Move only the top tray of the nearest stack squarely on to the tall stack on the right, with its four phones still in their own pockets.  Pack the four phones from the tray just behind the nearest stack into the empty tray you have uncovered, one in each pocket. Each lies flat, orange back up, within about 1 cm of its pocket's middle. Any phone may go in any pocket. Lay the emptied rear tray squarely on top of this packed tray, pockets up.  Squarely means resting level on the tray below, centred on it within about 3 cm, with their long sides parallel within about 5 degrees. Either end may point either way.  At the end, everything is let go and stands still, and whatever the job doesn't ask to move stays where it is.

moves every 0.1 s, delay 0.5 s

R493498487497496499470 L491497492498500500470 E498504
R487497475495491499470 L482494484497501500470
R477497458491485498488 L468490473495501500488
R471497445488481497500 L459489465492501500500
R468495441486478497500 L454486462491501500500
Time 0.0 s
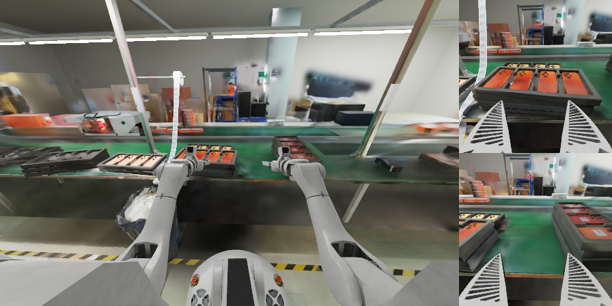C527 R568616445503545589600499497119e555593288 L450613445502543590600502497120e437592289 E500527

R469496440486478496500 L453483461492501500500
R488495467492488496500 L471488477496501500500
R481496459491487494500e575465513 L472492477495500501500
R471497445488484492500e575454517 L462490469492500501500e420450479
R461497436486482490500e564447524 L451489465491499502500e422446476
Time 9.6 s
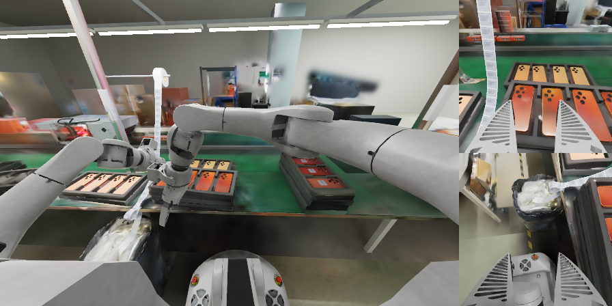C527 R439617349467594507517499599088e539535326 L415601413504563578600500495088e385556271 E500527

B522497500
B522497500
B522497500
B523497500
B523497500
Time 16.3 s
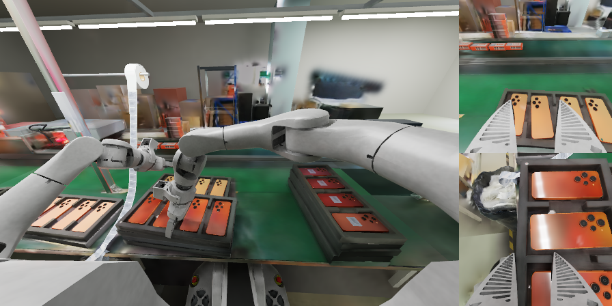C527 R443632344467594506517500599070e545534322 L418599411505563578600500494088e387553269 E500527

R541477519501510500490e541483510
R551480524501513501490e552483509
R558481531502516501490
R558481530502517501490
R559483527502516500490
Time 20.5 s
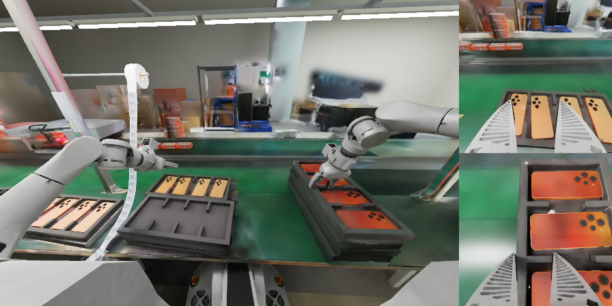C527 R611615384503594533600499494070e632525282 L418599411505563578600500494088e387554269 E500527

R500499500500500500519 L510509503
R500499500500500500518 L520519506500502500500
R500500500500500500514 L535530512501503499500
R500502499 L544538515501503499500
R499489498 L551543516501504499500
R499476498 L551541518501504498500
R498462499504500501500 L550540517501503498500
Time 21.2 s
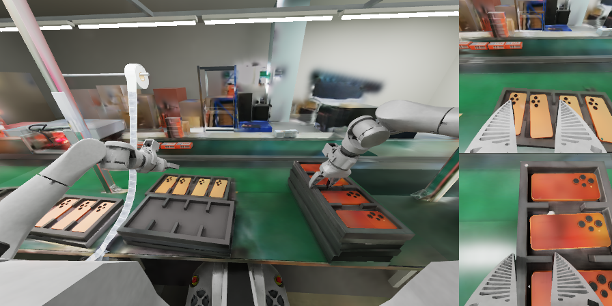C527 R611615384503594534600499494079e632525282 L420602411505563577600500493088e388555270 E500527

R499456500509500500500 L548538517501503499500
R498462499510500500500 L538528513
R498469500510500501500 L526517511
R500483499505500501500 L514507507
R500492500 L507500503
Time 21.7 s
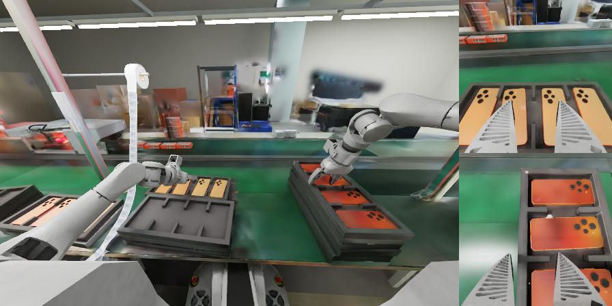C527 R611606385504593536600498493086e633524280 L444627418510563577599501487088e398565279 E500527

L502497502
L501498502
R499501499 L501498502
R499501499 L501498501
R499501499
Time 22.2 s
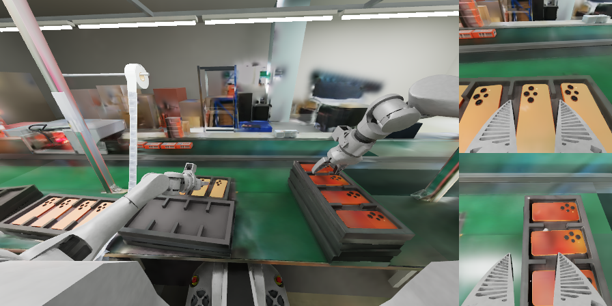C527 R611593385504588547600499493086e635523272 L456637422512563577599500485088e405571284 E500527

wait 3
L501509507
L502519513
L501522508
L500518503
L500514500
L500510499
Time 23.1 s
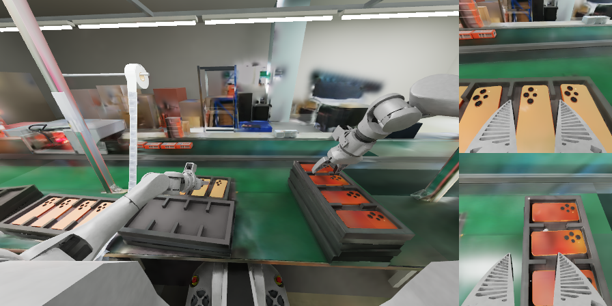C527 R611593385504588547600499493086e635523272 L456637423512562577599500485088e405571285 E500527

L499506499
L499504498
L500503498499500499472
L500502498499500500472
L499502498500500500485
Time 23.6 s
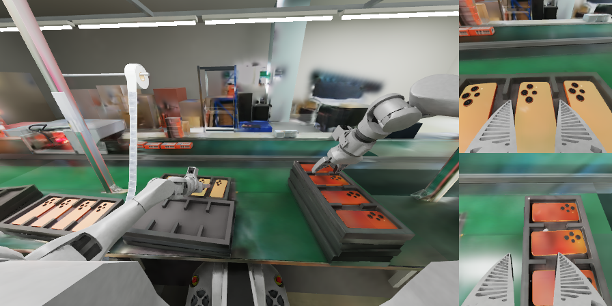C527 R611593385504588547600499493086e635523272 L456645426512562578599500485088e408572287 E500527

L499502498500499500485
L499502499499499500485
L499502499
L499502499
L499502499
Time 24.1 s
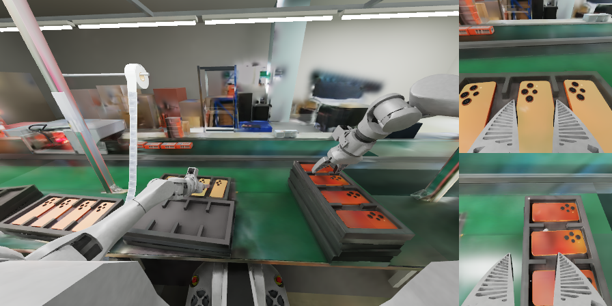C527 R611593385504588547600499493086e635523272 L457645426512562577599500485076e408572287 E500527

L499502499
L499502499
L499502499
hold
hold
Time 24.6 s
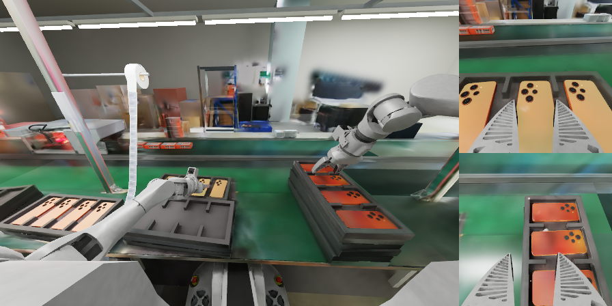C527 R611593385504588547600499493086e635523272 L457645426512562577599500485076e408572287 E500527

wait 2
L499491501
L499480504
L500467505
L499459505
L499464495
L499469487
L500484467502501500490
L501495451
L501505436
L502505431e486511440
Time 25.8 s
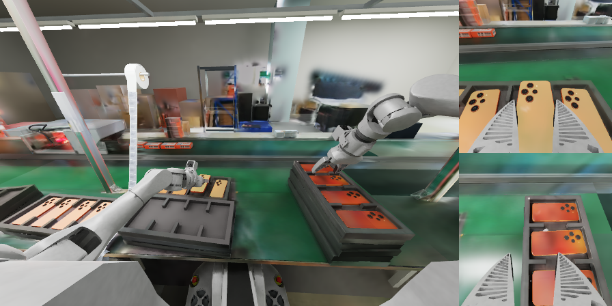C527 R611593385504588547600499493086e635523272 L457634426512563576599499485076e407570287 E500527

L503506428501501500490e488508435
L505509425
L504507427
L503505431500501500490
L503505447
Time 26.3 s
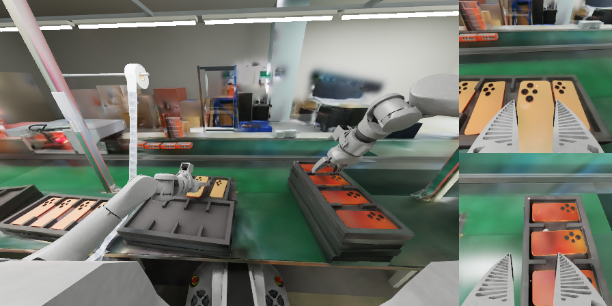C527 R611593385504588547600499493086e635523272 L456627405512561578599499485076e399572270 E500527

L505506461
L503501482e501497481
L502498494e502501491
L501496500
L501496501
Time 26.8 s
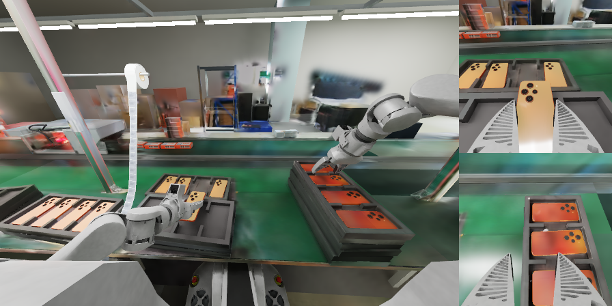C527 R611593385504588547600499493086e635523272 L457628372513560579599499484076e393570242 E500527

L500496502
L500496502
L500497501
L500498501
hold
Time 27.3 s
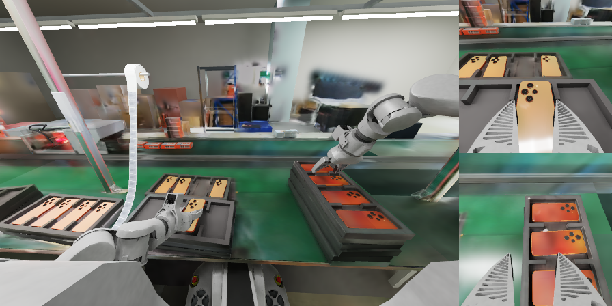C527 R611593385504588547600499493086e635523272 L458630364514561578599499484076e393568234 E500527

hold
L499506502501499500490
L499513502
L500522499
L500523499
L500518498
L500511499
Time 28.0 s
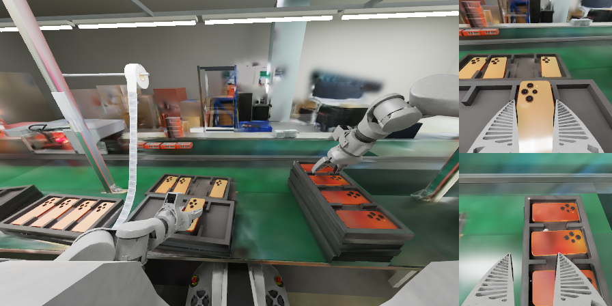C527 R611593385504588547600499493086e635523272 L458629365513560579599499484076e393569234 E500527

L500506499500499500515
L501503499500499500515
L500501499500499500512
hold
hold
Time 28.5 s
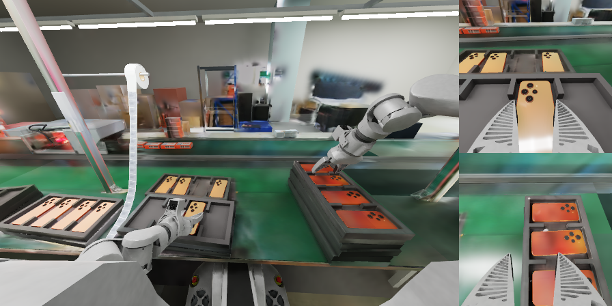C527 R611593385504588547600499493086e635523272 L457637365513560579599499484076e394570233 E500527

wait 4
L500486500
L500472500
L503471507500501500500
L507476513499502500500
L512485532500504501500
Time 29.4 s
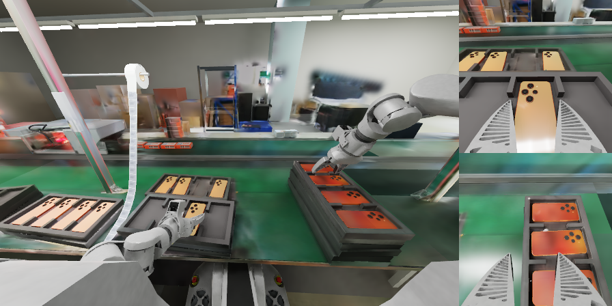C527 R611593385504588547600499493086e635523272 L458638365512560579599499485089e395571234 E500527

L518492547500505501500
L522497560500505501500e516518562
L523496568501505501500
L524499570501504500500
L523501570500503500500
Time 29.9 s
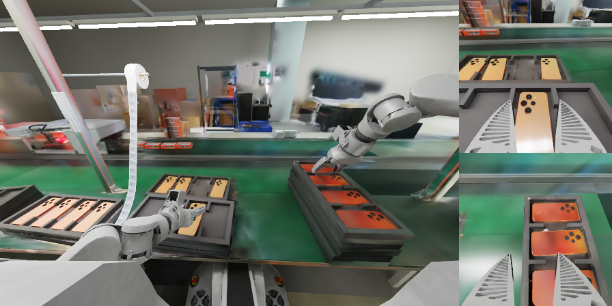C527 R611593385504588547600499493086e635523272 L460628368514561578599499484089e395571239 E500527

L524504567500503500500
L523504565501503500500
L518502551
L512499538e519496528
L507499519
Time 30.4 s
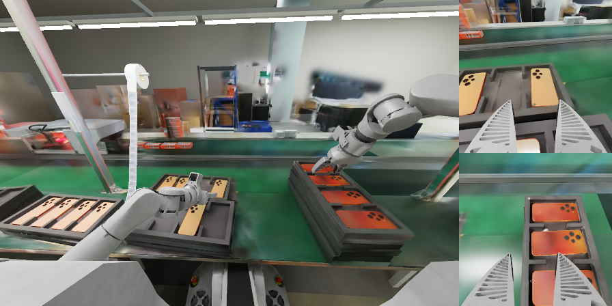C527 R611593385504588547600499493086e635523272 L472632396520563576597500475089e403577268 E500527

L505498506
L502499501
hold
hold
hold
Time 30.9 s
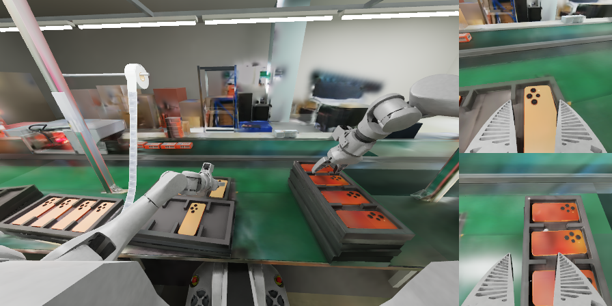C527 R611593385504588547600499493086e635523272 L481635420522562575596500472089e414575289 E500527

L501512506
L501524513
L502522510
L503515505
L503510501
L501506500
L496503499500497500500
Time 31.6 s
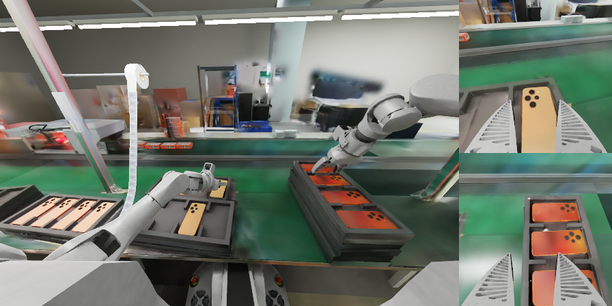C527 R611593385504588547600499493086e635523272 L482640423522563575596500472089e416575291 E500527

L492502497499494500500
L488502496499492500500
L488502496499492500500
L493499496499496500500
L497495497
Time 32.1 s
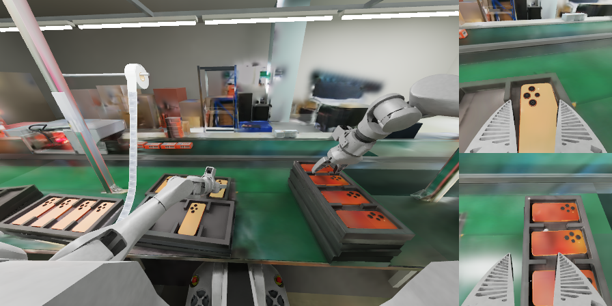C527 R611593385504588547600499493086e635523272 L483644425521562576596500473089e418576292 E500527

L504496497500499500494
L509499496500498500494
L509501496
L504501497
hold
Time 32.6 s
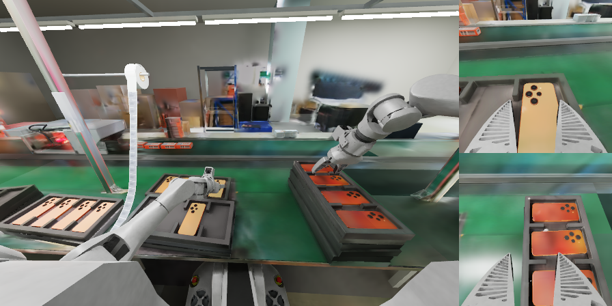C527 R611593385504588547600499493086e635523272 L479644424514562577598500482090e420579290 E500527

hold
hold
hold
L499505498
L499509498
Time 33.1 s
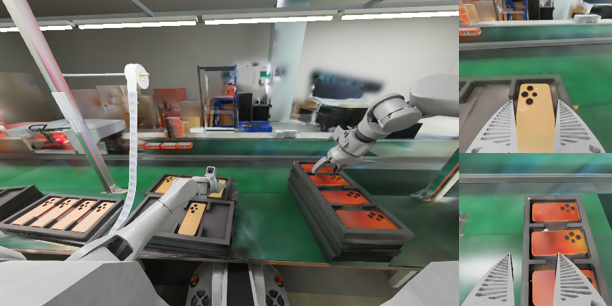C527 R611593385504588547600499493086e635523272 L482643423513562577599500483083e422580290 E500527

L500509499
L500506500
L500502501
hold
L501500500500499500477
L501500500500499500477
L501500500500500500483
L499500501500500500483
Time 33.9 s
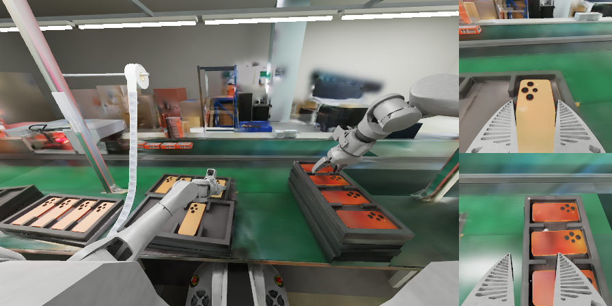C527 R611593385504588547600499493086e635523272 L481646422513563577599500484083e422580290 E500527

L499500501500500500483
L499500500
L499489502
L499478504
L499466504
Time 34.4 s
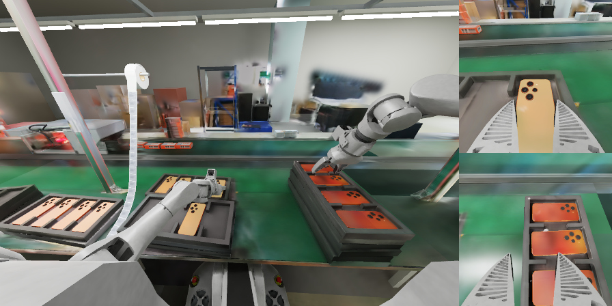C527 R611593385504588547600499493086e635523272 L482646422513563577599500484078e422580290 E500527

L501462502
L502466493
L503471485
L504486465
L505496449
L505504435500500500490e498527446
L504505429e499526438
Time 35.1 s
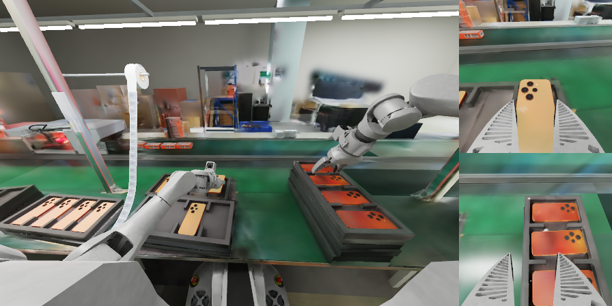C527 R611593385504588547600499493086e635523272 L481634422512563577599500484078e421580290 E500527

L506507424500500499490
L505506425
L502505430e499509434
L501503433501499500490e502505434
L505505446
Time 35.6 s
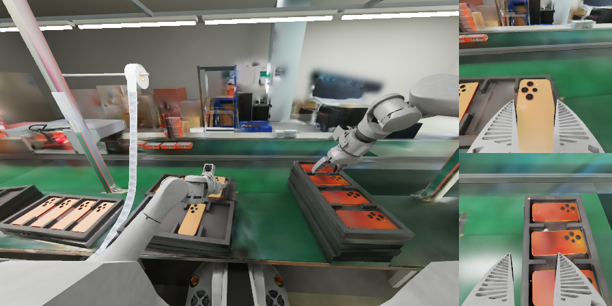C527 R611593385504588547600499493086e635523272 L483627401512561578599500485078e419586275 E500527

L506504460
L501501481
L499500494e506502490
L498498500e507503495
hold
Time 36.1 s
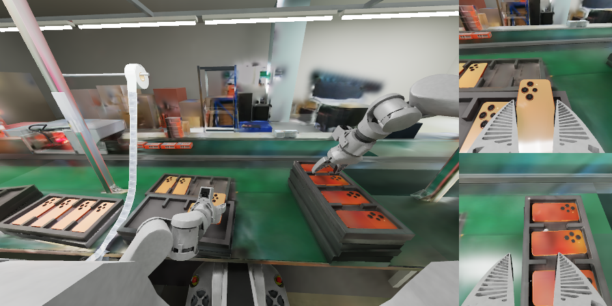C527 R611593385504588547600499493086e635523272 L485629365512560579599500485078e418592244 E500527

hold
hold
hold
hold
hold
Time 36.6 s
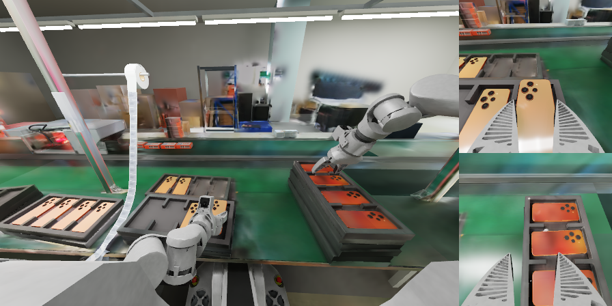C527 R611593385504588547600499493086e635523272 L485630360512560579599500485078e418591236 E500527

hold
L501508500
L501515500
L500521499
L500522499e502500491
L500517499e505501492
L502511498
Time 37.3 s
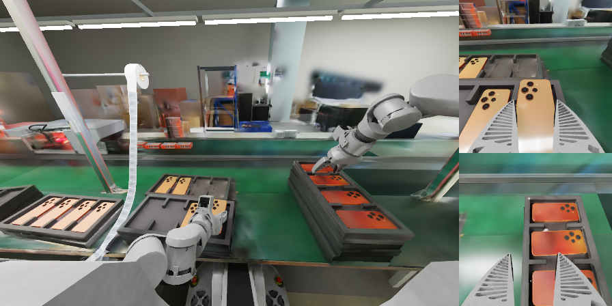C527 R611593385504588547600499493086e635523272 L485630360512560579599500485078e418591236 E500527

L501504500500500500514
L501501500500500500506
hold
hold
hold
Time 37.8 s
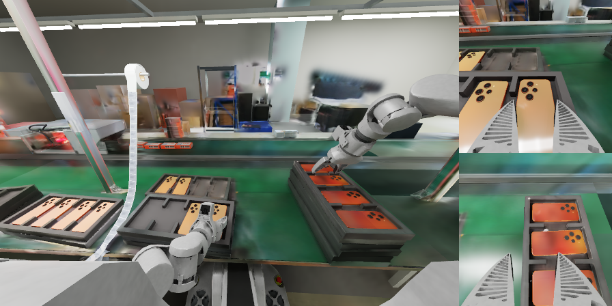C527 R611593385504588547600499493086e635523272 L485638360512560579599500485078e418591234 E500527

hold
L501486501
L500472501
L495468507501500500506
L490473511500499500506
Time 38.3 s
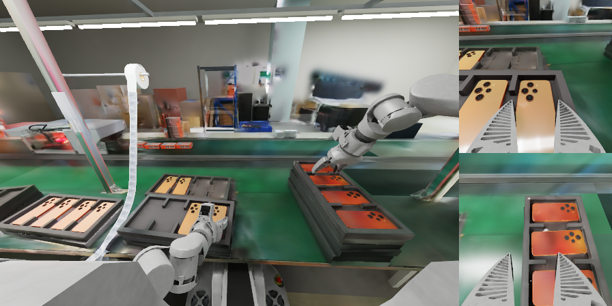C527 R611593385504588547600499493086e635523272 L485639360512560579599500485083e419591234 E500527

L478485524e510507513
L469493535500498500500
L460500543499496500500
L457501549499496500500
L455501552500497500500e478489538
L454502552500497500500e473484538
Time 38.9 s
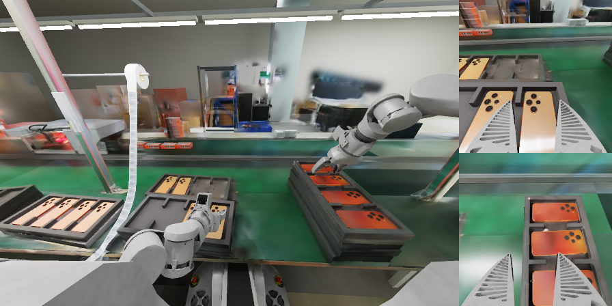C527 R611593385504588547600499493086e635523272 L480627365512561579599500486088e421593239 E500527

L449502553500497501500
L451504553500497501500
L450506553
L449507553
L450508550500498501500
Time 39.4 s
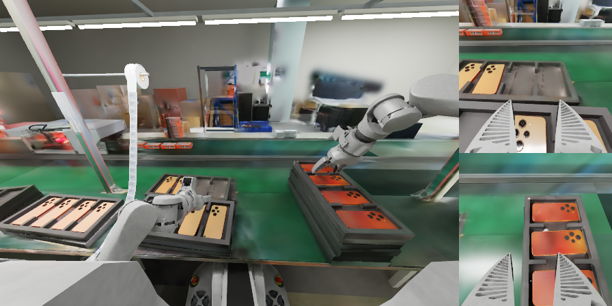C527 R611593385504588547600499493086e635523272 L459629389507562578600499492088e417590253 E500527

L451507549
L463504539501498500500
L471501529
L486500515
L493497506
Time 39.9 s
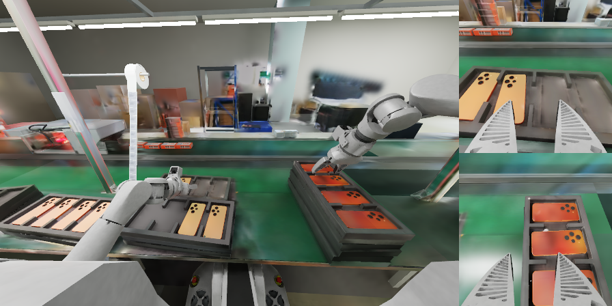C527 R611593385504588547600499493086e635523272 L438634411505563578600499495088e408582267 E500527

L498498501
hold
hold
hold
hold
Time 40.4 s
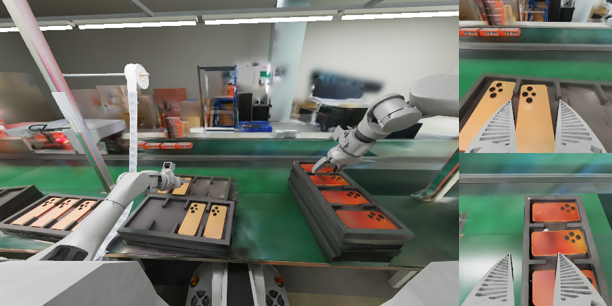C527 R611593385504588547600499493086e635523272 L425636425503563578600499497088e405575278 E500527

L500510507500499501500
L499521513500498501500
L502521510
L502517504
L502512501
L502508500
L502504500
L502502500
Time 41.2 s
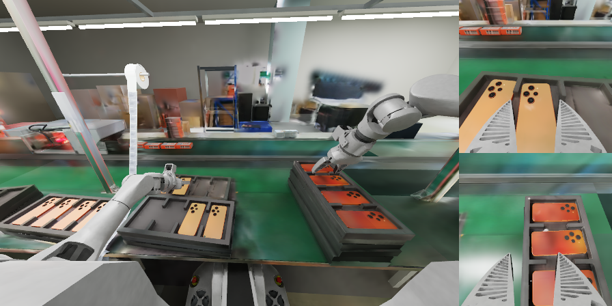C527 R611593385504588547600499493086e635523272 L424643429501563578600501498088e407575280 E500527

L502501500500500499472
L502500500500500499472
L501500499500500500483
L501500499500500500483
L501500500500500500483
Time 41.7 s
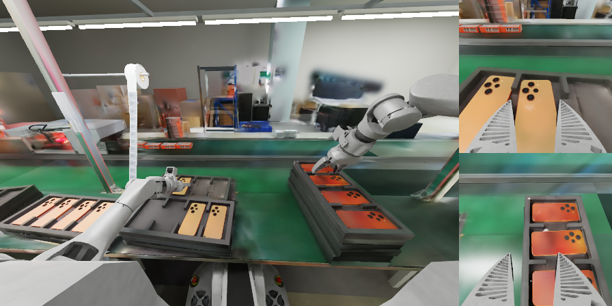C527 R611593385504588547600499493086e635523272 L424646429501562578600501499088e408576281 E500527

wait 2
L500489502
L500478505
L499467505
L497463503
L495467494
L492472486
L486487467500502500490
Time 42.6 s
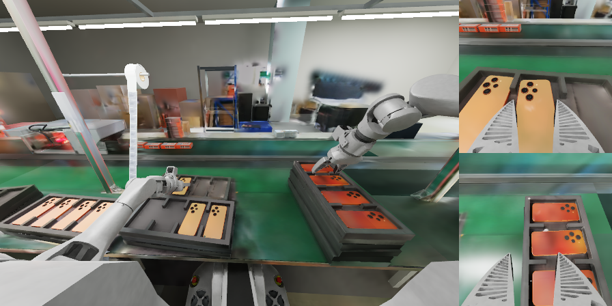C527 R611593385504588547600499493086e635523272 L425644429501563578600500498078e408575281 E500527

L481498452500503501490
L478507438500504501490
L478509432499505501490
L477510430499505501490
L480510430500505501490e488487427
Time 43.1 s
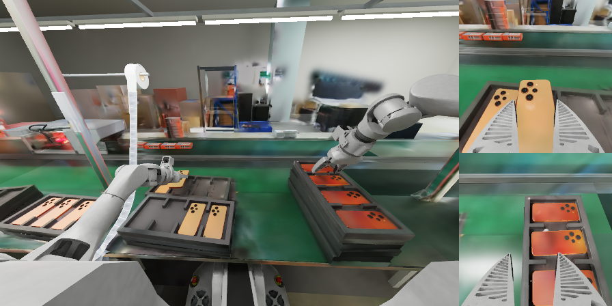C527 R611593385504588547600499493086e635523272 L423628426502562579600499498078e404573277 E500527

L482512431499505501490e495486430
L483513433499504500490
L488510449499503500490
L493510463
L497504482
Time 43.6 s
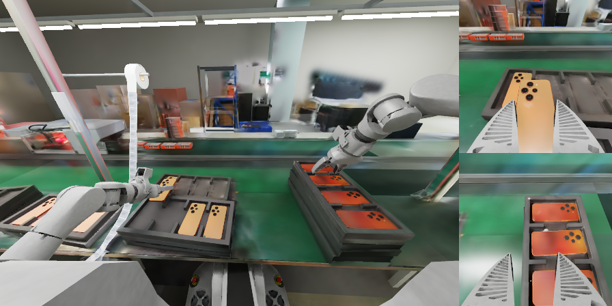C527 R611593385504588547600499493086e635523272 L410626397506560580600500492078e394570248 E500527

L500501494
L501498500
L500497501
L500497502
L500497502
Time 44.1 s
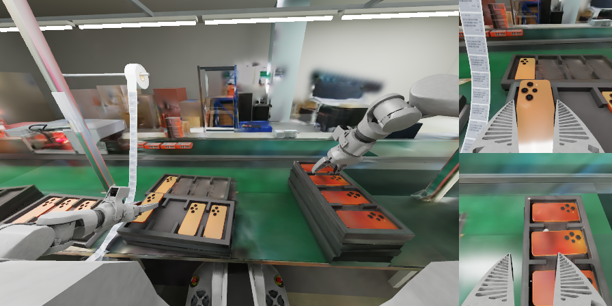C527 R611593385504588547600499493086e635523272 L402630373510560579599500487078e393564223 E500527

L500498501
L500498501
hold
hold
hold
L500507500500502500490
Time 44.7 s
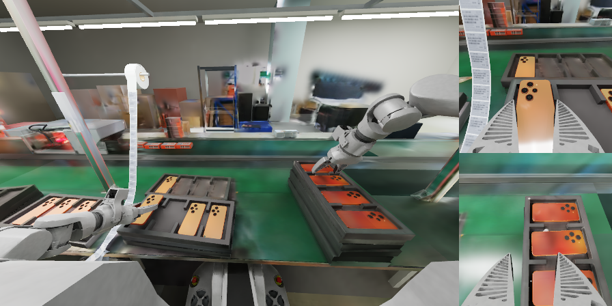C527 R611593385504588547600499493086e635523272 L402630372510560579599500487078e393564221 E500527

L500514500
L499523498
L500524499
L500517499
L500510499
L500506499500500500514
L500504499500500500507
L501503499
L499504498
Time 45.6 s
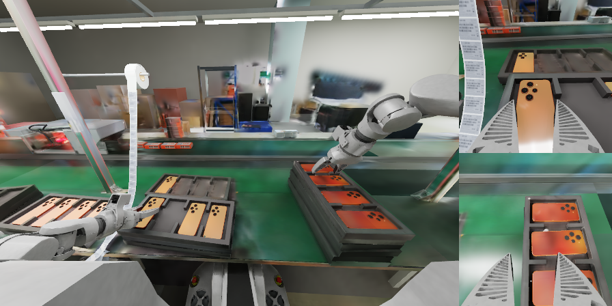C527 R611593385504588547600499493086e635523272 L402637372511560579599501485078e393564222 E500527

L500504498
L500504498
L500504498
L499503498
hold
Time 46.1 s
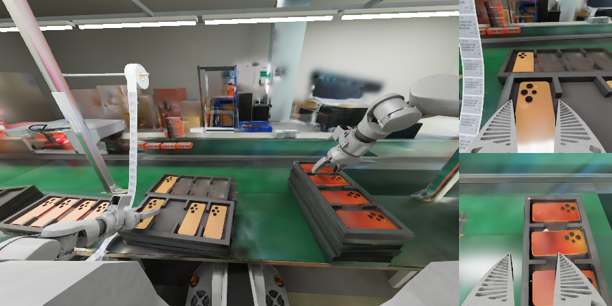C527 R611593385504588547600499493086e635523272 L402638373512559580599501485084e393565222 E500527

hold
hold
L500486500
L500472500
L501469506500501500506
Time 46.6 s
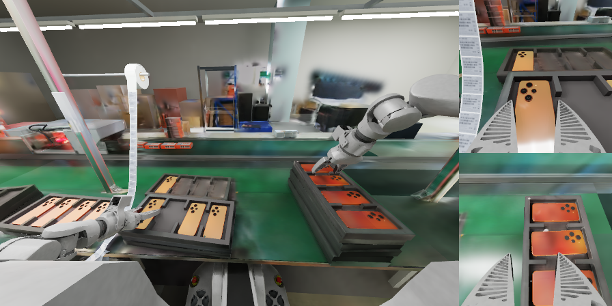C527 R611593385504588547600499493086e635523272 L402639372512560579599501485084e393564222 E500527

L503474511500501500506
L503482530500500500500
L504490545500499500500
L501493560500498500500
L499493569500498500500
L495494574
L492495575502498500500e509503569
